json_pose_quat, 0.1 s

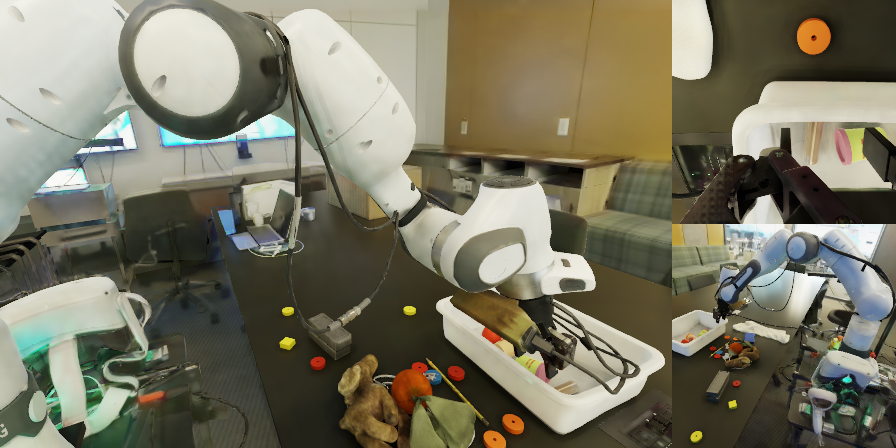R 764 -131 127, 27 -4 -96, 5 100 -3, 54. Camera 262 -432 552, 39 87 -30, 91 -42 -6
{"arm": {"position": [0.764, -0.131, 0.127], "rotation": [0.135, 0.023, 0.990, -0.017], "gripper": 0.054}}

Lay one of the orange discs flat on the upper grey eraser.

{"arm": {"position": [0.725, -0.130, 0.105], "rotation": [0.137, 0.051, 0.989, -0.012]}}
